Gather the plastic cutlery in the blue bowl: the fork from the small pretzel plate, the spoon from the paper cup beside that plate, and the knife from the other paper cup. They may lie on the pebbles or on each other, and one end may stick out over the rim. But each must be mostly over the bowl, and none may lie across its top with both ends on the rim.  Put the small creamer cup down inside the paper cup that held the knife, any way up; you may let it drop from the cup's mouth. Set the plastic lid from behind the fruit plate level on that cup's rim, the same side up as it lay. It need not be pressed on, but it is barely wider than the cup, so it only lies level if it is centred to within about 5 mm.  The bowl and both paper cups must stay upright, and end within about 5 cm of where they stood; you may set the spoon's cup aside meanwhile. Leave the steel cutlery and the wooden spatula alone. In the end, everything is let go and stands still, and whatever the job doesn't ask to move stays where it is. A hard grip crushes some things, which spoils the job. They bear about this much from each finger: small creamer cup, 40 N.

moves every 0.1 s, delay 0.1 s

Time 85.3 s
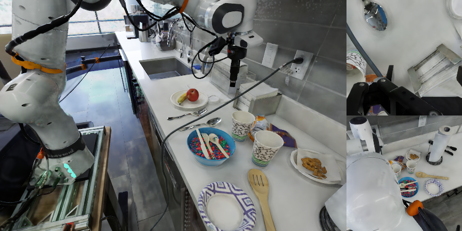C535 R564582429508599511530487595088e448492378

R499514538502492502500
R499518538502493502500
R499522542502493502500
R500517533501495501500
R501521533501495501500
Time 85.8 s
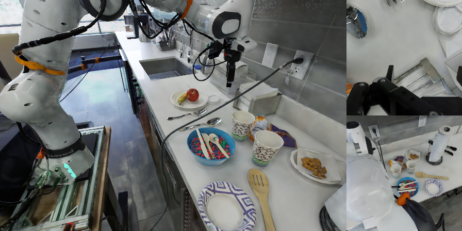C535 R563589442505599513520486597088e452498383

R501524533501495500500
R502528536501494500500
R503522529501496499500
R504525530501496499500
R504527532501495499500
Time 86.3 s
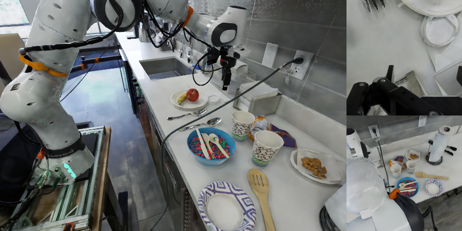C535 R561598453502599514514486598088e457504387

R503529534501494499500
R504524529501495499500
R504521527500496498500
R505517523500497498500
R505515522501497498500
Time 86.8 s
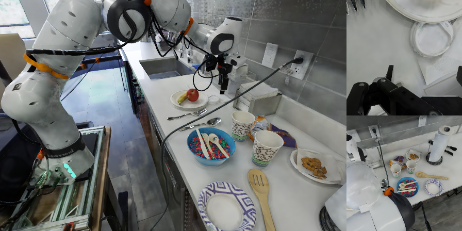C535 R561607462500599515509485599088e460511391

R504513520501497498500
R504511518501498498500
R504509516
R503507515500498499500
R503507514
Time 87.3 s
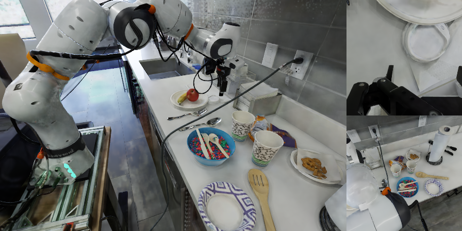C535 R561612466500599515506485599088e462516394

R502507513
R501507513500498499500
R501504510
R501502508
R501500507
